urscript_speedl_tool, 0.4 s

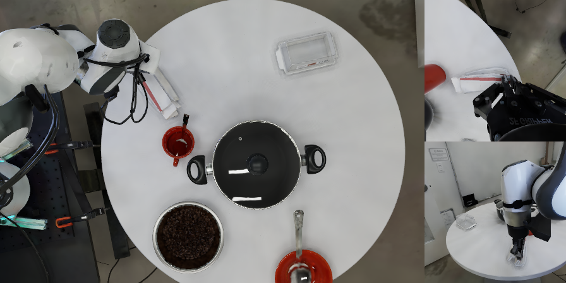R -216 1326 303, -3 100 -1, -49 -1 87, 9. Camera 1386, 1 100 7, 100 -1 0

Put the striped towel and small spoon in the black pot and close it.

speedl(in_tool([-0.001, 0.008, 0.038, 0.00, 0.01, 0.00]), a=5)
rq_move(255)
